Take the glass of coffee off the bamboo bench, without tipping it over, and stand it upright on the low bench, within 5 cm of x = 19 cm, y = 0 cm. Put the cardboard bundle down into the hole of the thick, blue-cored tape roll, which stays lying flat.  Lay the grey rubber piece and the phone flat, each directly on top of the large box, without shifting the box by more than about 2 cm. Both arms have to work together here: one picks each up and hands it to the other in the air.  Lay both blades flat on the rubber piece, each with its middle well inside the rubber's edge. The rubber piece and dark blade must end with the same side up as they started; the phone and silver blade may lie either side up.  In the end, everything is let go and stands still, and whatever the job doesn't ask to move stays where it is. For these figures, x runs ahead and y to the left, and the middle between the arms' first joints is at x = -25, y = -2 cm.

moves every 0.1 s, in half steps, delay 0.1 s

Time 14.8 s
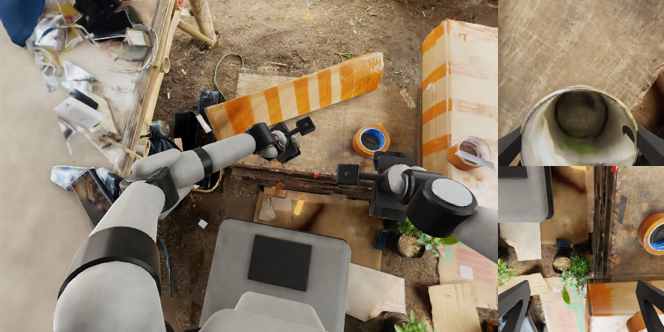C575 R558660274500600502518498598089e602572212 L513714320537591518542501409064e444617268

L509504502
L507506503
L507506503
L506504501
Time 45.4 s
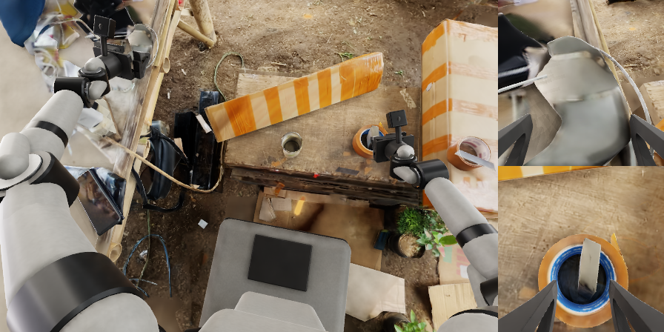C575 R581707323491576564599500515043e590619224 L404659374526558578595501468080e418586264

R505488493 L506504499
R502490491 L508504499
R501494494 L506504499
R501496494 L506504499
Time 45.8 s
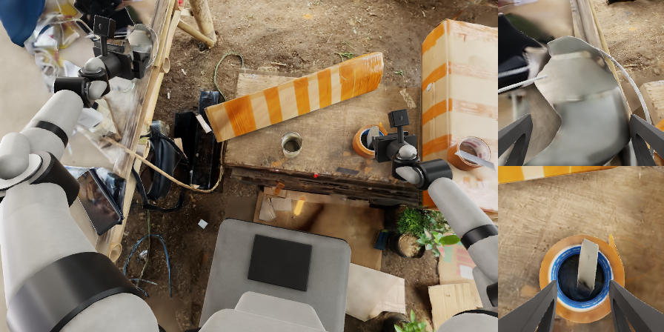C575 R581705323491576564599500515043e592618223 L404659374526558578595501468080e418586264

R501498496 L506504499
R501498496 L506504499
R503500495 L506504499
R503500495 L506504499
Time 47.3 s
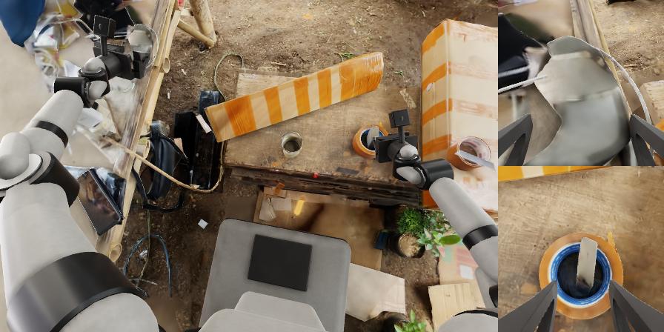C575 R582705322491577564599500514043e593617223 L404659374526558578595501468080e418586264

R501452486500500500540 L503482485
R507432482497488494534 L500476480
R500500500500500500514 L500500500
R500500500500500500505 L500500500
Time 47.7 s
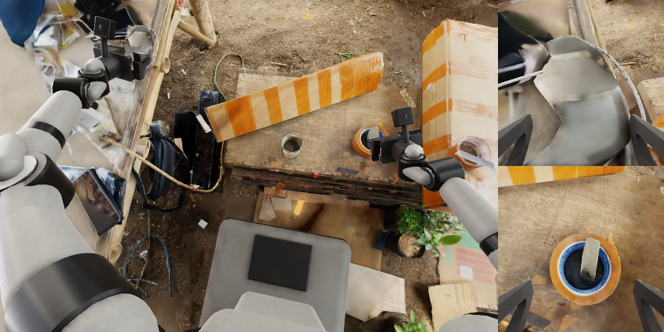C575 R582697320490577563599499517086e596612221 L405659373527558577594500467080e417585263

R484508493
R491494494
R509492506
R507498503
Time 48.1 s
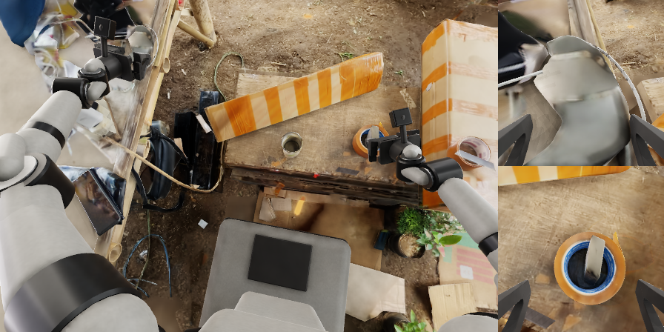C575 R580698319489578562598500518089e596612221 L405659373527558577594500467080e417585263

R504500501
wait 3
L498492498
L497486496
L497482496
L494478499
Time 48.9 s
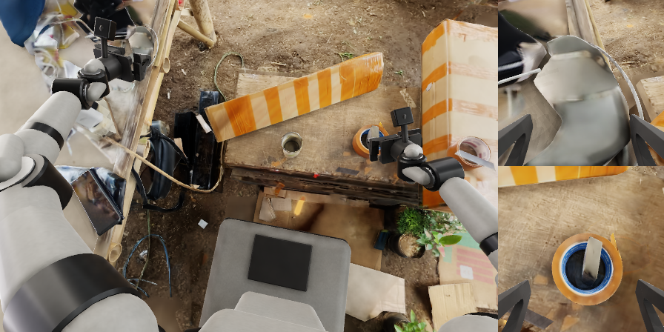C575 R580697319489577562598499518089e596612221 L405659372527559576594500466080e416584263

L494480503
L497480507
L495480507
L495480507
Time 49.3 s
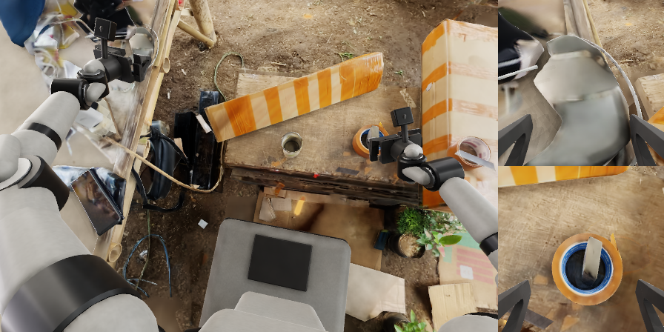C575 R580697319489577562598499518089e596612221 L406659371528559575594500466080e416584262

L495480507
L496480509
L496482509
L497484507
L497486507
L497488507
L497492505
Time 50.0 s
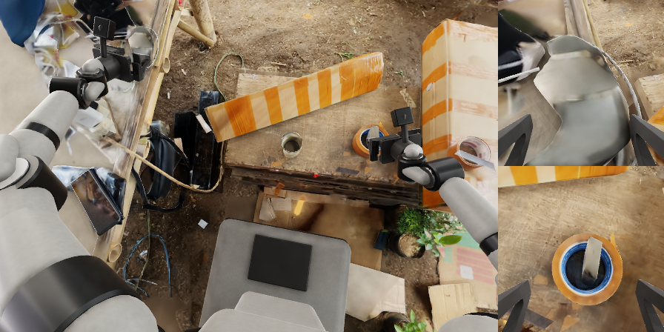C575 R580697319489577562598499518089e596611221 L405658371527559576594500466080e415583262

L500496502
hold
L498496502
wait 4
R499478492498496498500 L505496493
R497454484497492496500 L508490486
R499446484492478491500 L512484477
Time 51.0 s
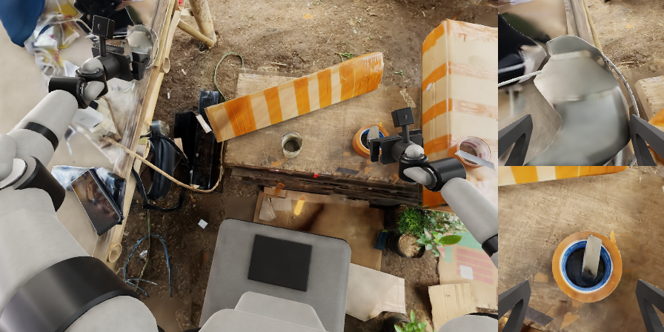C575 R580696318488578561598500519089e597610220 L406657371527559576594500466080e415582261

R501454486490470488500 L512480475
R501466486487464486500 L519478470
R497470486488464488500 L525478469
R498470488487464486500 L535478467500508502490
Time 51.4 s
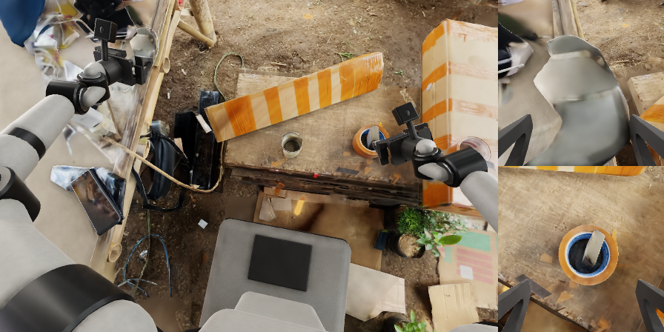C575 R580688315483584552592495538089e600600220 L410654366527559576594500466080e411577256

R498470488487464486500 L539478466501514504490
R496470491487462486500 L539480470499520504490
R496472491488462488500 L540484474499526506490
R498472488487464486500 L540488476499530506490
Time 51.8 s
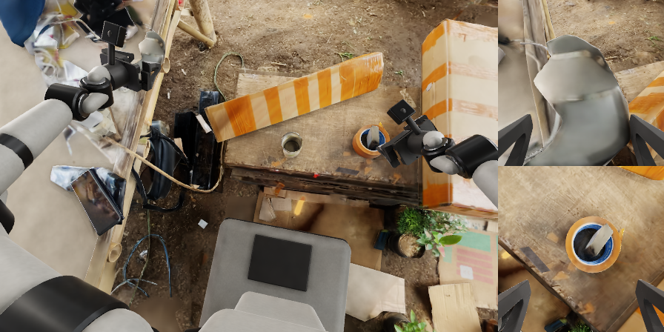C575 R580683313479590539579493560089e600593222 L418650360533560573591501458080e408571252

R502472487487466486500 L542492476497530507490
R500472488487464486500 L542492476497530507490
R498472488489464486500 L543490478497530507490
R494472489493464485500 L542492476497530507490
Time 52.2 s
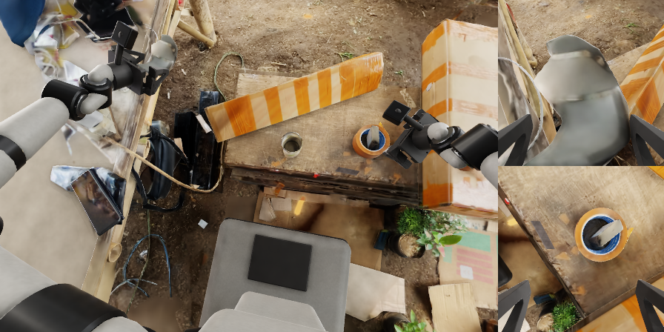C575 R580679310479595525562493578089e600587223 L426648355544563565581505441080e408568251

R490474490494462487500 L542494476497530507490
R486472490495460487500 L542494476499530504490
R488472490497460486500 L542492476499530504490
R481474487502460487500 L544494474497530507490
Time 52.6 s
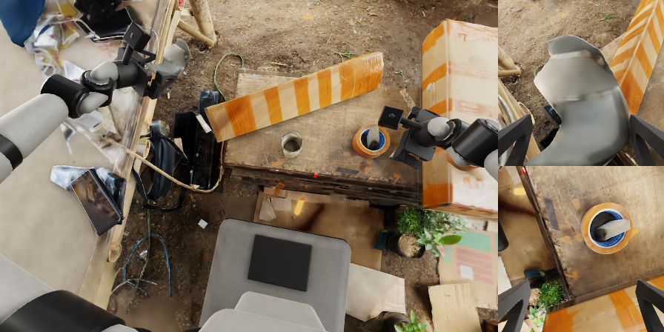C575 R579674307484597516540492591089e600582223 L433647351552565555568507427080e408566250

R485476486503462485500 L544494474497530507490
R485480483503462485500 L546494475497530507490
R481480485506462487500 L548498475497530507490
R479480486508462488500 L552500472497532505490
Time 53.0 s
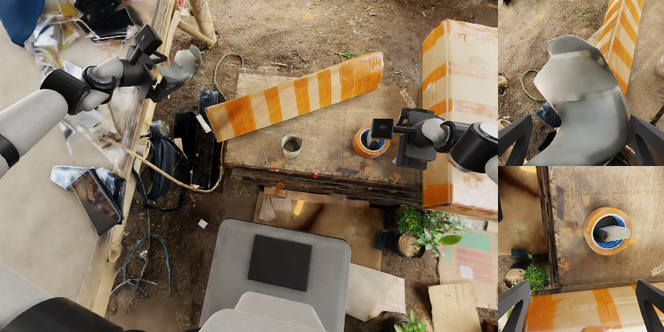C575 R576670304490598514515488598089e600577222 L440645347558569544554509416080e409564250

R479480484510462488500 L556500471497532505490
R477482484512462488500 L553502470497532507490
R475484484516462487500 L553502470497532507490
R473484487518464489500 L555504469497532505490
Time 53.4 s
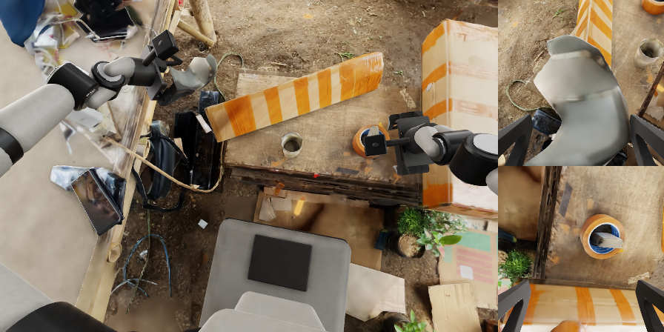C575 R573667301494598519488481597089e600573219 L449645342562572531536509407080e410564250

R473484485517464491500 L555506469497532505490e501506508
R475484486517464491500 L557508467497532507490e502508510
R473484487518464489500 L553508468497530507490
R471484485518464489500 L549512467495528507490
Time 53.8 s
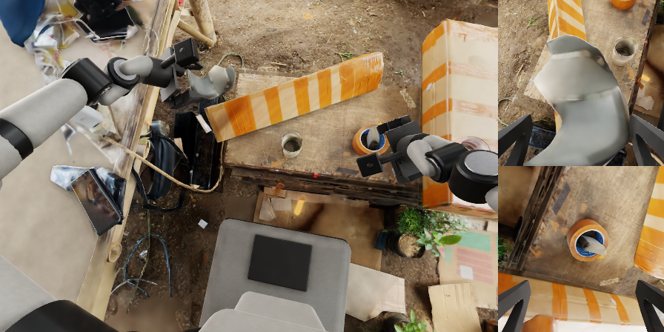C575 R568665299496596529464472589089e600570215 L459645337565574518516509402080e411564252

R471484485517464491500 L555508467495530507490
R473482487517464491500 L559508467497532507490
R473484485517464491500 L559510465497532507490
R468484483517464491500 L558514463495532507490
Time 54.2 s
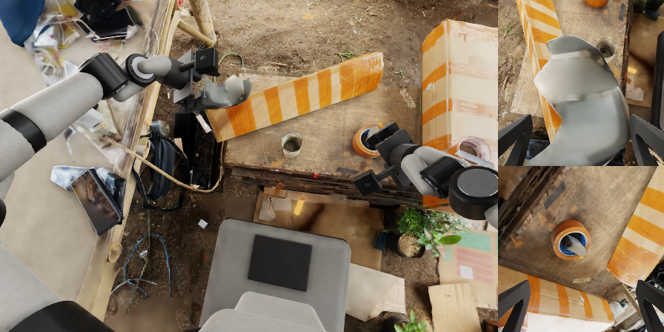C575 R564662296495592538441466574089e600567211 L468646332563577505498508400080e413564255

R468484483517464491500 L558512463495532507490
R470484483517464491500 L560512462497532507490
R470484483517464491500 L558514463497532507490
R470486483517464491500 L558516461497532507490
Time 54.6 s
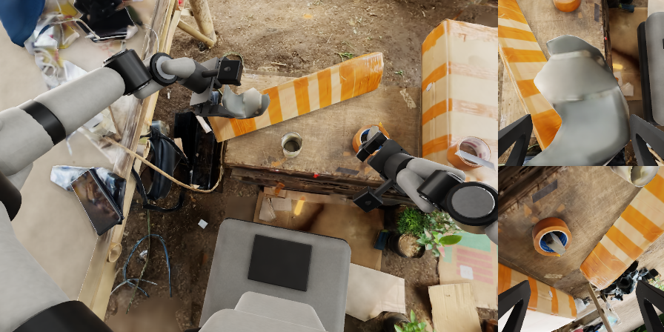C575 R559660293491588547424464553089e600565208 L479648326560580492479505402080e417565258

R468484483517464491500 L560516460497532507490
R468484483517464491500 L560516460497532507490
R468484483517464491500 L560516460497532507490
R468484481517464491500 L560516460495532507490
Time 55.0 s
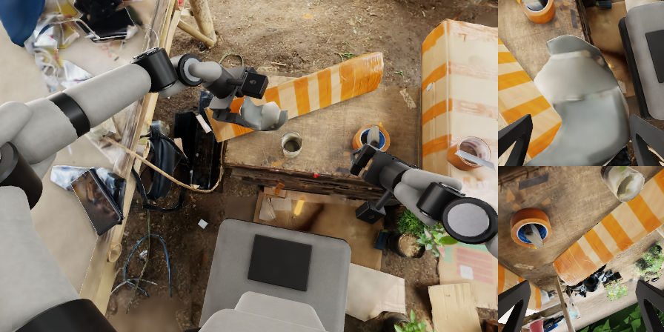C575 R554657291485583554411465529089e599563206 L489651320554582480461503408080e421567263

R468486481517462491500 L558518461495532507490
R468486481516462489500 L560516460497532507490e529524525
R470484481516464489500 L554518464497530507490e529524525
R468484480517464491500 L554518464497530507490
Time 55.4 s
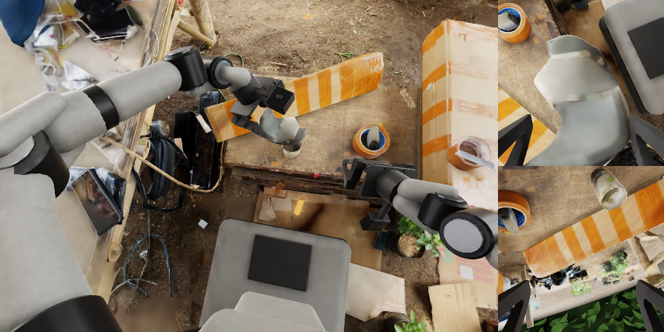C575 R549655288477577559404470502089e599561204 L500654314545584468443500418080e427570267

R470484481517464491500 L558518461497530507490
R468486481515464491500 L557516465497530507490
R466486482515464491500 L557516465498530509490
R465494488515466491500 L555516466497530507490
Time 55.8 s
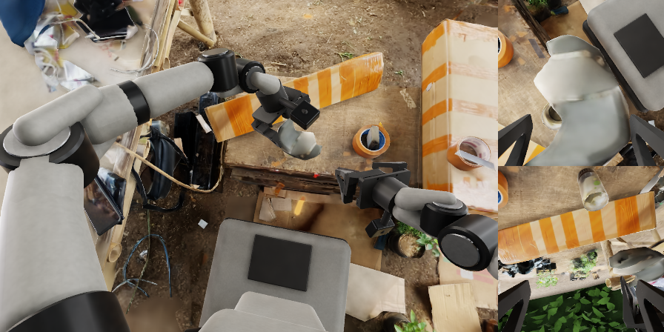C575 R544653285468573561405479476089e599560203 L511657307534585459429495430080e434573272

R464502494513470492500 L549512469497526505490
R465504498509476494500 L534512477497520505490
R472510505508486499500 L524508485499514504490
R479514510504492499500 L518506489500510502490
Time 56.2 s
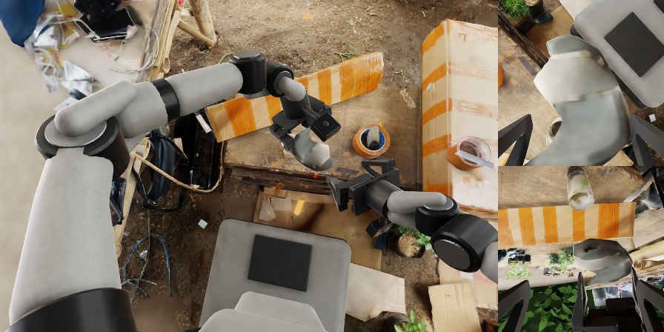C575 R539652284462570560410486459089e598561205 L519659302525585454420492441080e442576275

R479516510502492500500 L513504492500508502490
R481512510502494500500 L509504492498508502490
R485510507 L507504493498508502490
R487508506502496500500 L507504495500506502490
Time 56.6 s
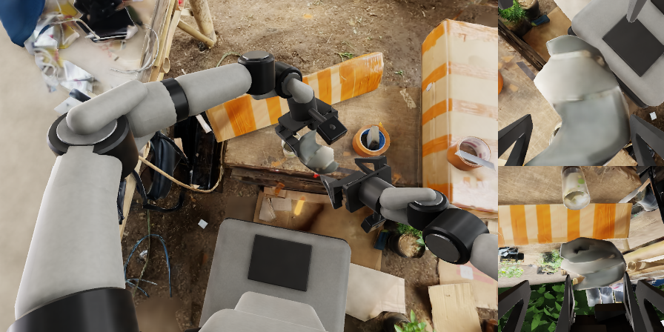C575 R536655285460569560411486456089e598563208 L522659301523585452417491445080e444577276

R489506508 L505504495500506502490
R489506508504496497500 L505504495
R487506506 L505504495
R489506506 L505504495500506502490
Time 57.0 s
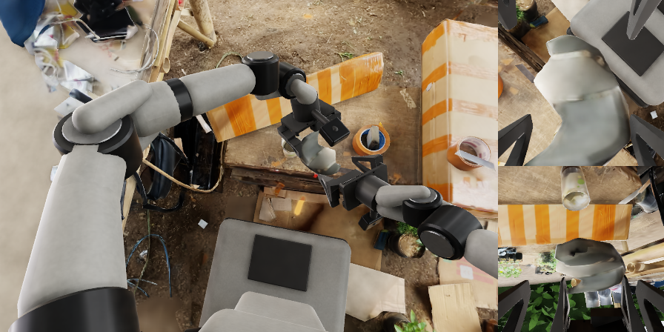C575 R535657287459569560412488454089e598564210 L523659300522585452416491446080e445578276

R492504503 L502504498
R494500503
R494498503
R494498503
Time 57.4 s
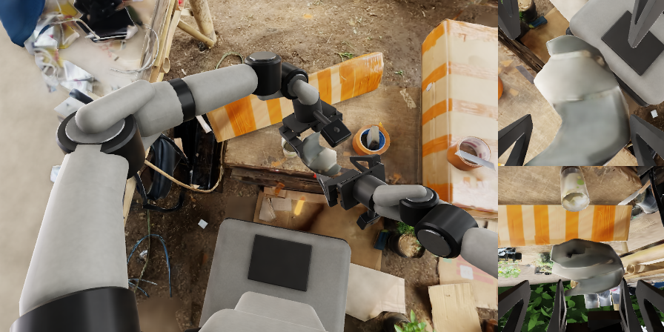C575 R534657287459569559412488454089e598565212 L524660300521585452416491447080e446578276

R494498503
hold
hold
hold
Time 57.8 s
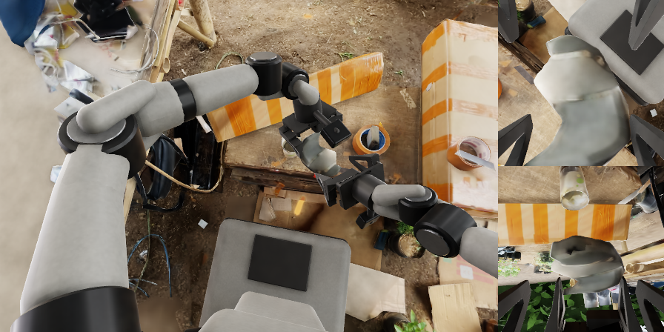C575 R534657287459569560412488454089e598565212 L523660300520585452415491448080e446578276

hold
R492512510502496500500
R487522517
R484524515
R485520509500496500500
R490516510
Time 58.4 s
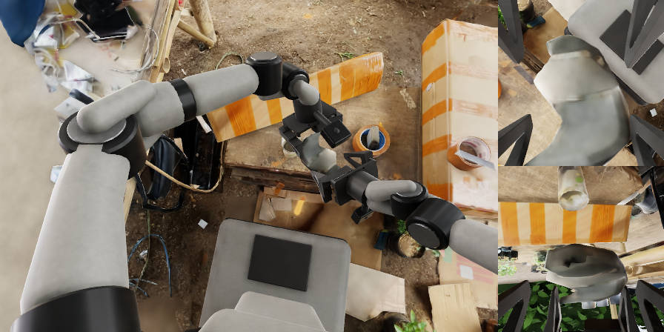C575 R532661290458568560413489452089e598568216 L523660300520585452415490448080e446578276

R492514510
R493510507
R495508507
R497508507500498498500
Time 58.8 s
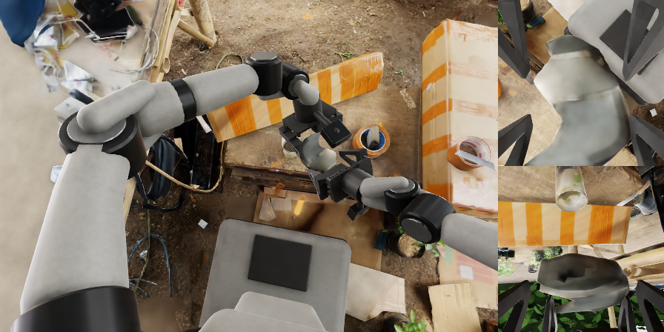C575 R530663292457568559414489450089e598571219 L523660300520585452415490448080e446578276

R495510505
R495510505
R498508500
R500506500
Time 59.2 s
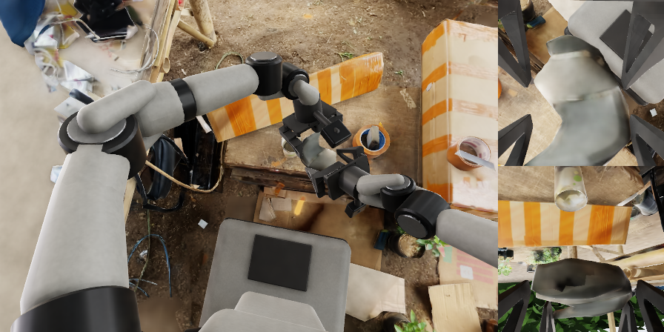C575 R529664293457568559414490450089e597572221 L523660300520585452415490448080e446578276

R502504500
R502504498
hold
R504502499
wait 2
R502502498500500500460
R502500498500500500460
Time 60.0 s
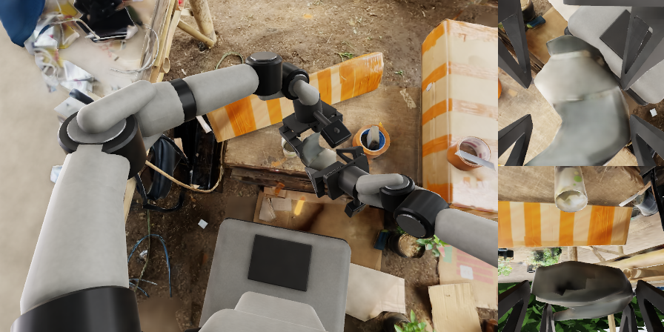C575 R529664293457568559414490450082e597572221 L524660300520585452415491448080e446578276

R504502499500500500460
R502500502500500500460
R502500500500500500460
R502502500500500500460
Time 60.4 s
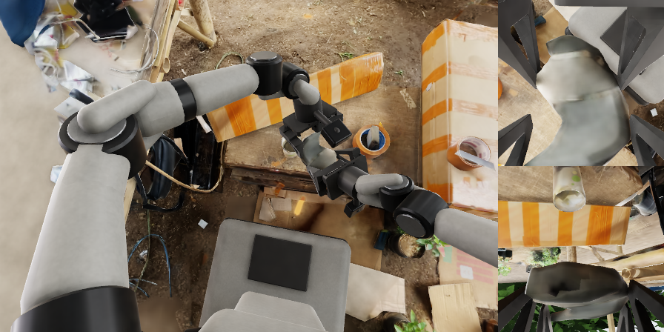C575 R528664293457568559414490449076e597572221 L524660300520585452415491448080e446578276

hold
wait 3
L500500498500500500514
L500500498500500500511
L500498500500498500510
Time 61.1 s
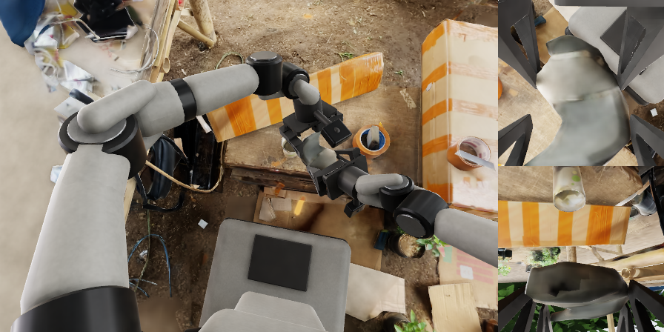C575 R529664293457568559414490449076e597572221 L524660300520585452415491448083e446578276

hold
R496496499
R496496499
R496496499
hold
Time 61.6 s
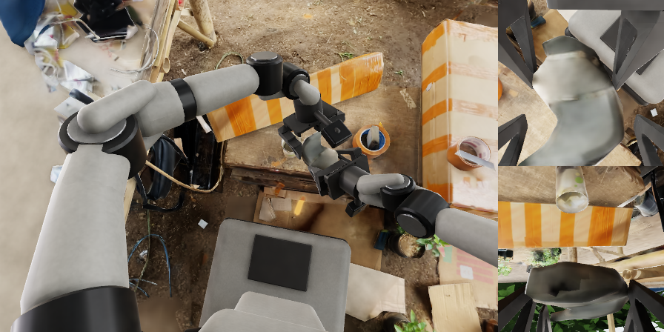C575 R529665293457568559414490449076e597573221 L524660300520585452415491448089e446578276

hold
L500486502
L501468504
L493452507
L485446507502500502500
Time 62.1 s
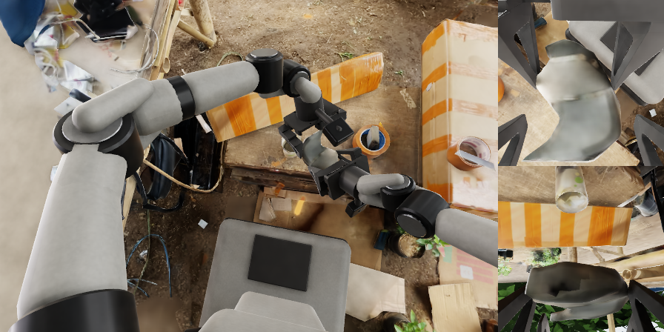C575 R529665293457568559414490449076e597572221 L524656300520585452415491448089e446576276

R521494492 L471452509505500503500
R544490484 L461458509507500503500
R567490479498512500490 L444470506509498504500
R574490484498522500490 L434478504511498506500
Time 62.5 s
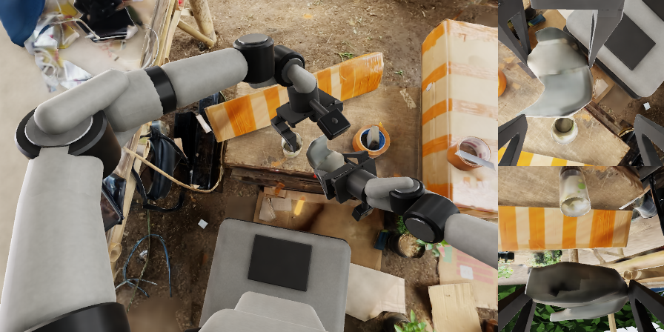C575 R535664291458569559414490451076e598570218 L518647301519587455415491448089e441569274

R557490488496520501490 L446486504509498504500
R550496493494522501490 L444484506509498504500
R544500496494528501490 L436482504511500504500
R536502495496524501490 L444486504511500504500
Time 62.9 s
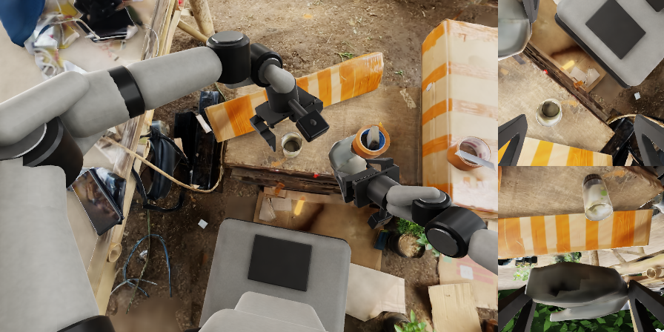C575 R546663288467571562407488465076e599567210 L507644300516590459416490446089e434563269

R533502494496522503490 L441486509513498504500
R538504495494528503490 L436484504513500504500
R534504496494524501490 L444486504511500504500
R533504494494524501490 L440484507511498504500
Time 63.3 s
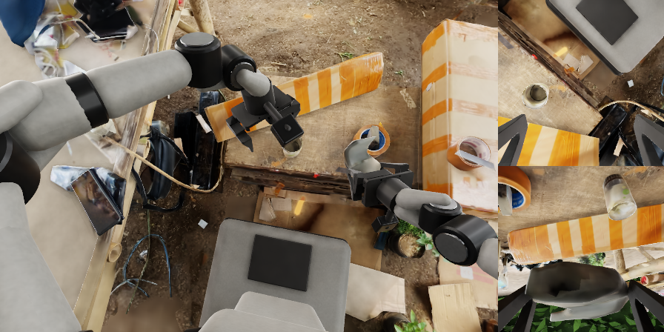C575 R553664288478573565403486482076e600565207 L495641301513593466417491445089e427557262

R537502493492528503490 L435484502513500504500
R534502496494524503490 L445488500511500504500
R536502497496524501490 L442486503511498504500e464488462
R538502499496528501490 L436486496511500504500e461488456
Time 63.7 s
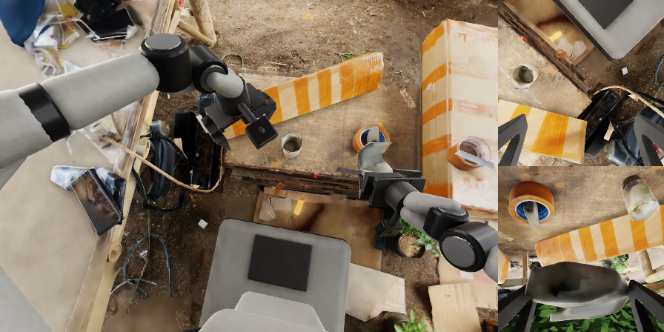C575 R560665286487576564401484499076e600564204 L484639300510595472418492443089e421553255

R534502498496522501490 L442488496509500502500
R536502497496522503490 L439488499511498504500
R540502497494528503490 L433488492511500506500
R536502497496524501490 L446490492509500504500
